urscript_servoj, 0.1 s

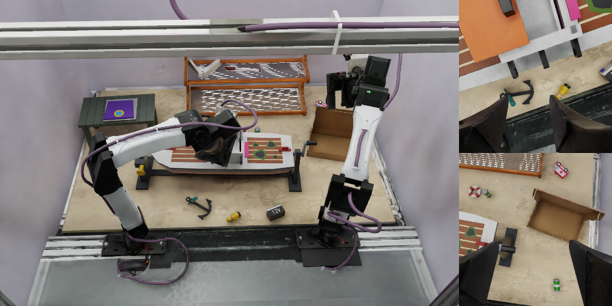R joints -21 64 91 -61 -25 -16, 279 -342 363, 85 12 -52, 15 -99 0, 87. L joints -67 83 83 -65 -27 -40, 172 42 217, 56 -18 -81, -36 -93 -4, 50. Camera -638 29 1172, 66 -2 -75, -4 -100 0
servoj([-0.3670, 1.1249, 1.5958, -1.0672, -0.4381, -0.2720]) # right
rq_move(0) # right
servoj([-1.1763, 1.4422, 1.4510, -1.1354, -0.4669, -0.6898]) # left
rq_move(110) # left

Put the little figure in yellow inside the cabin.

servoj([-1.2930, 1.3568, 1.2206, -0.8362, -0.4643, -0.6509]) # left
rq_move(108) # left
